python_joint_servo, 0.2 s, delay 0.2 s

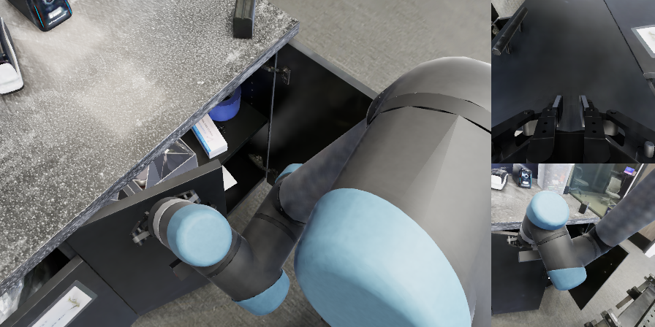R joints -170 -38 109 -195 -100 195, 655 205 320, 57 -8 -82, 15 99 0, 22. Camera 309 348 1154, 31 -35 -88, -74 -67 0
arm.servo_j([-2.969, -0.660, 1.901, -3.396, -1.752, 3.408])
arm.gripper.move(0.022)

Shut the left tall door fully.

arm.servo_j([-3.013, -0.594, 1.834, -3.470, -1.719, 3.327])
